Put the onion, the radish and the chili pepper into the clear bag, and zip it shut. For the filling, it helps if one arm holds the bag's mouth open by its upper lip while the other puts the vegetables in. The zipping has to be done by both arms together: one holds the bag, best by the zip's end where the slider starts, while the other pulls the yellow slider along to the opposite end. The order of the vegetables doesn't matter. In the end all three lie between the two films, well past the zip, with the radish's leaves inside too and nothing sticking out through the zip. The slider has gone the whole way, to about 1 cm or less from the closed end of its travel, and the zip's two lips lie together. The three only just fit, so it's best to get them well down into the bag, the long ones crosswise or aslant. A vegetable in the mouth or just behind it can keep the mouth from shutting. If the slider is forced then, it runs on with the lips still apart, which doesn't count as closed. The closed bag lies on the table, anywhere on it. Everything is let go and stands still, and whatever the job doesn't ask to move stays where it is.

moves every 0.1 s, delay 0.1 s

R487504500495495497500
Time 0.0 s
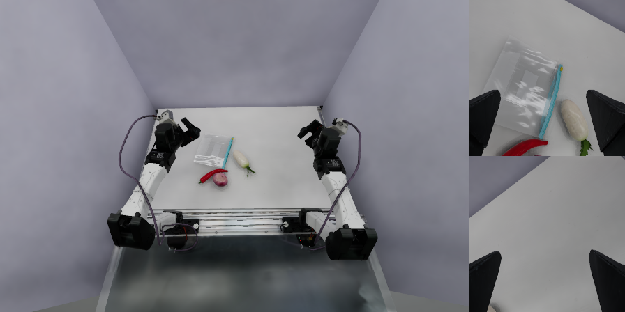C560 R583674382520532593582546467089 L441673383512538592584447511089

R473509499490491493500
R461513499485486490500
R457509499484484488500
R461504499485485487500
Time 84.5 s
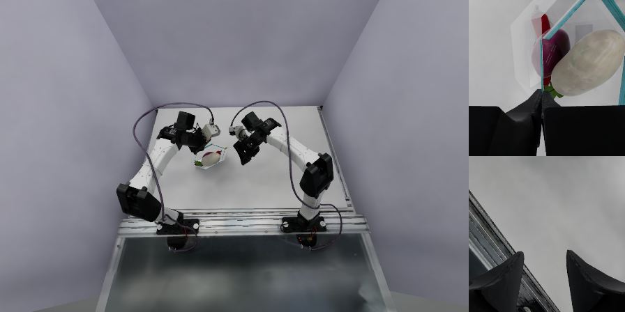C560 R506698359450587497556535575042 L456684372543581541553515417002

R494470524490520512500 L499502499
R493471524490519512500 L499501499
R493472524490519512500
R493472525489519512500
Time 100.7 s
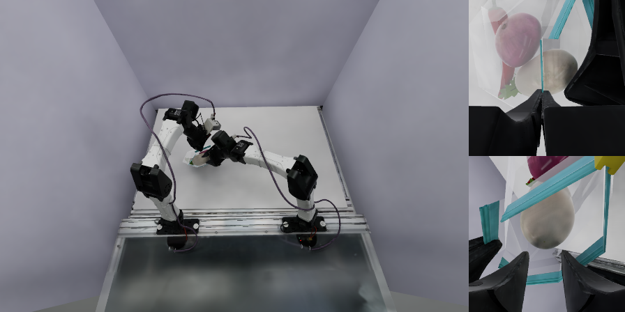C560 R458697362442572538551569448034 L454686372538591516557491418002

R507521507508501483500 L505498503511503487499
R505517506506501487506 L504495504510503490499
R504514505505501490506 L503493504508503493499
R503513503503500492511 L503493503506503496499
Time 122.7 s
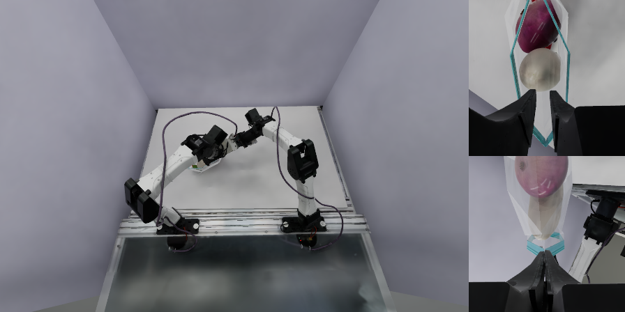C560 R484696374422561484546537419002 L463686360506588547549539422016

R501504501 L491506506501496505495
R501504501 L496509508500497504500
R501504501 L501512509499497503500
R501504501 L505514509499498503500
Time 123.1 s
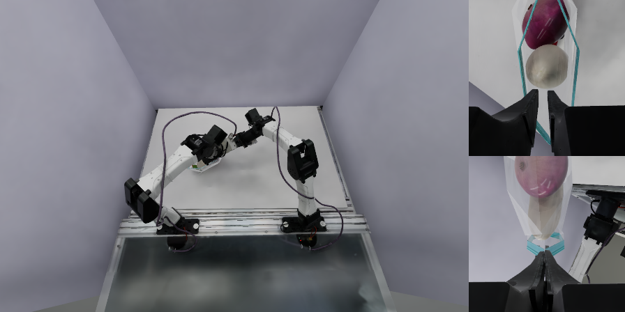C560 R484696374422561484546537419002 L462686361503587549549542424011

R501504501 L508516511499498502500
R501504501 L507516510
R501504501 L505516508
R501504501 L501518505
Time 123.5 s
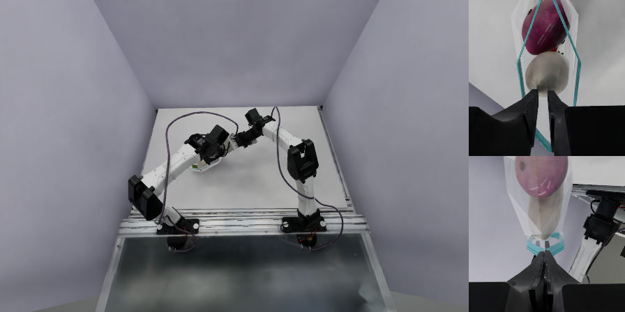C560 R484696375422561484545537419002 L463688363501587549549542424011

R501504501 L498520504
R501504500 L498517503
R501504500 L495518500497499502500
R501504500 L492520499496499503500
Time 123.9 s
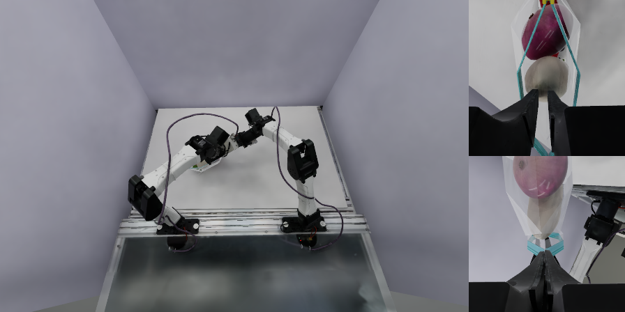C560 R484696375422561485545537419002 L464690364502586551550543425011

R501503500 L491521498496499503500
R501503499 L489523497495499503500
R500503499 L487525496494499504500
R500503499 L486526496493499505500
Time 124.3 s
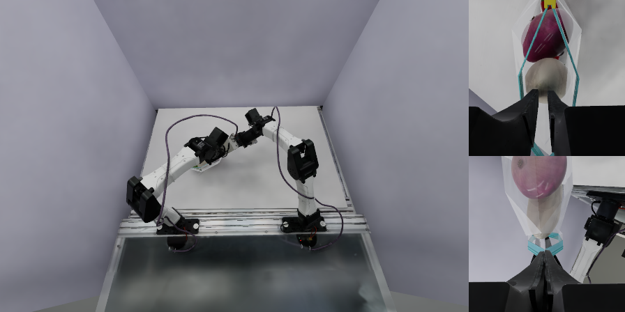C560 R484696375422561485545537419002 L464690365505584554551544426011

R500503499 L485525495492498506500
R500503499 L485525495491498507500
R501502499 L484524494491498508500
R501502499 L484524494491498508500
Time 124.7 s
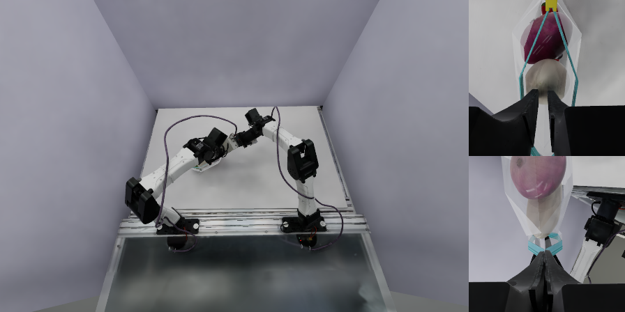C560 R484696375422561485545537419002 L464691365507583555552544427011

R501502499 L484524494491498508500
R500502498 L484524493491498508500
R500502498 L485524493491498508500
R500502498 L485524493491498508500
R501502498 L485524493491498508500
R501502498 L484524493491498509500
R501502498 L485524493491498508500
R500502498 L485524493491498509500
R500502498 L485524493491498509500
R501502498 L500500500500500500500
R501502498
R501502498
R500502498
R500502498 L502491497
R500502498 L504481493
R501502498 L505473491
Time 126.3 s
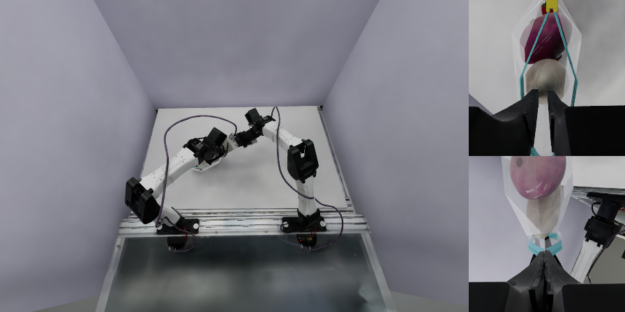C560 R484697375422561485545537419002 L464691365507584554552544427011

R501502498 L509464491
R500502498 L505471497497497493507
R500502498 L499481500492495488507
R500502498 L492492506487493483512
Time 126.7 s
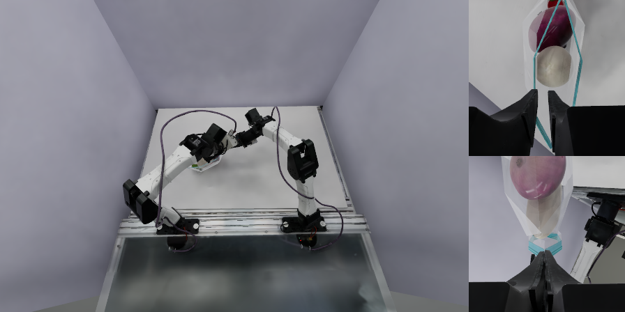C560 R484697375423561485545537419002 L464682364507584554553543427015

R500502498 L488497510484492480508
R500502498 L492499510483493477512
R500502498 L497499509484495475507
R500502498 L500501508484496474511
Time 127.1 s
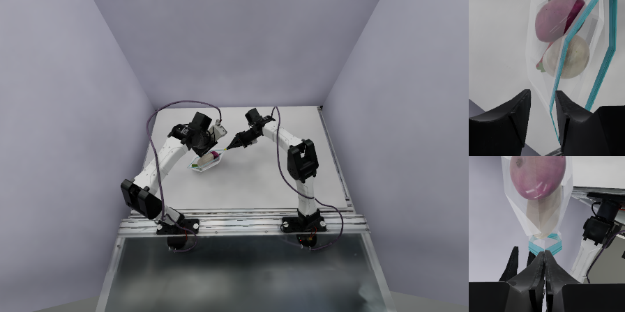C560 R484697375423561485545537419002 L454682368513589544568525431029

R500502498 L501502509484496473507
R500502498 L501504510484496473510
R500502498 L502507511485497473505
R500502498 L502509510486497473509
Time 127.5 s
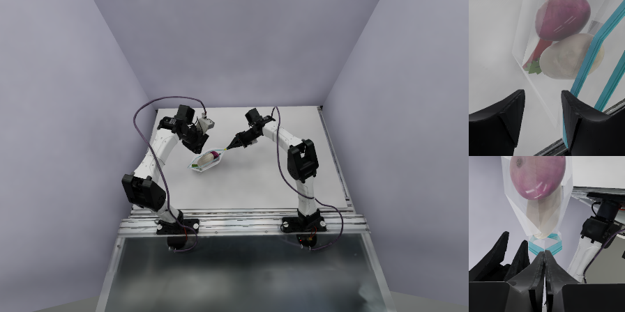C560 R484697375423562485545537419002 L447686372527591532578499438040

R500502498 L503509511487498473506
R500502498 L503509511487497472509
R500502498 L503509512488497472505
R500502498 L504511512488497472508
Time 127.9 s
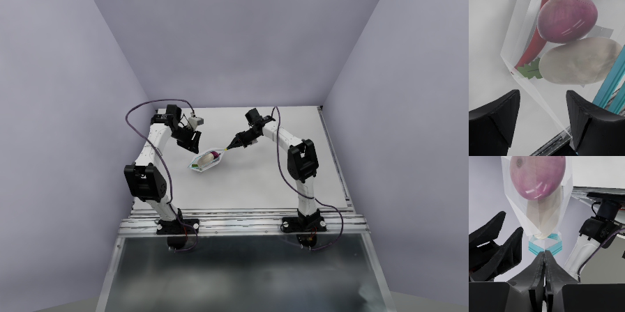C560 R484697375423562485545537419002 L441693375543588522581473448050

R500502498 L504511512488496472506
R500502498 L506511511490497473509
R500502498 L508509510491497475505
R500502498 L509505508494498477500
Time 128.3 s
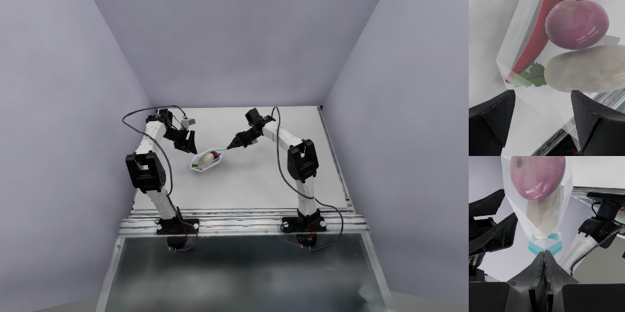C560 R484697375423562485545537419002 L437702378558580514578450461060

R500502498 L512499506497500482500
R499502498 L512497505498500484505
R499502498 L511497505498500485505
R499502498 L510499505497499486500
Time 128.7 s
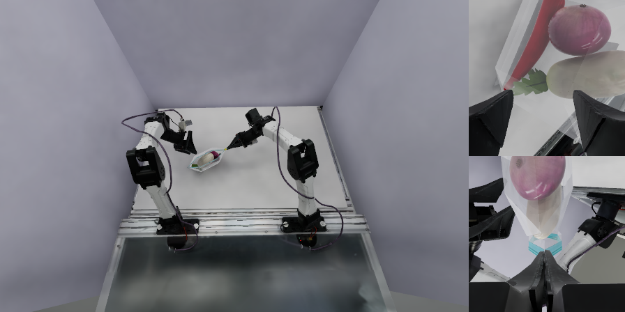C560 R484697375423562485545537419002 L436706379567573512572439467064

R499502498 L508501505497499486500
R499502498 L508500505497499487500
R499502498 L509499505498499487500
R499502498 L509499505498499487500
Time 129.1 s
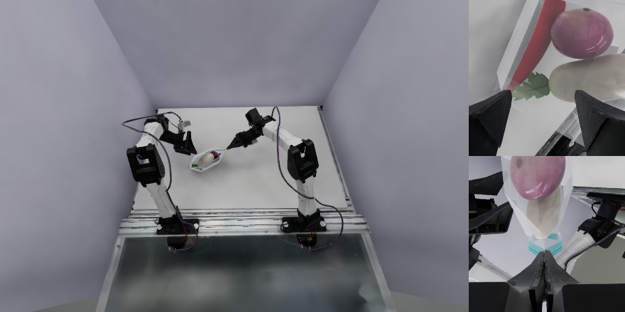C560 R485697375423562485545537419002 L436709380571570511569434472066

R499502498 L509497505499500489500
R499502498 L510495504500500490500
R499502498 L510493504501501492500
R499502498 L510491503502501492500
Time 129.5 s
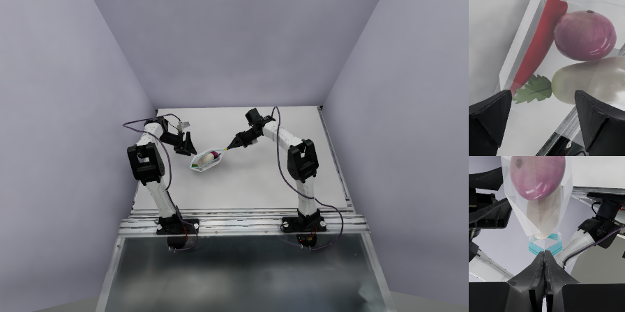C560 R485697375423562485545537419002 L435711380573567510567431474066

R499502498 L510491503501501493500
R499502498 L510491503501501493500
R499502498 L509492503501501493500
R499502498 L507493503501501495500
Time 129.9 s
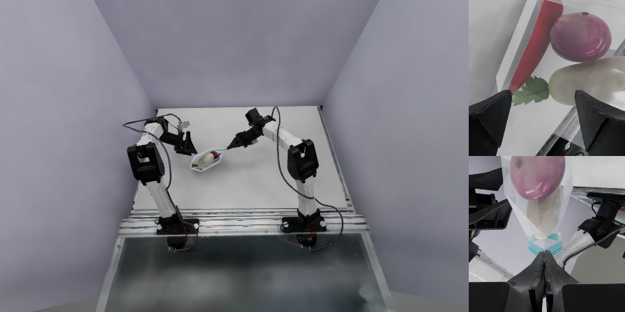C560 R485697375423562485545537419002 L436710381575565511565429474066

R499502498 L505495502501501497500
R499502498 L503497501
R499502498
R499502498
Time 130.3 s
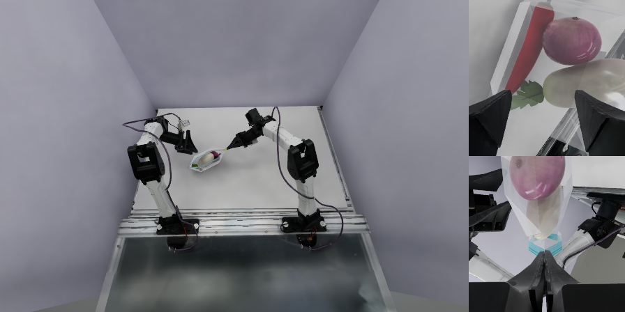C560 R485697375423562485545537419002 L437709381578562511562427473066

R499501498
R499502498
R499501498 L502490497504503507492
R499502498 L504479494508506513492
R499502498 L506469490512509519485
R499502498 L506459487516511523490
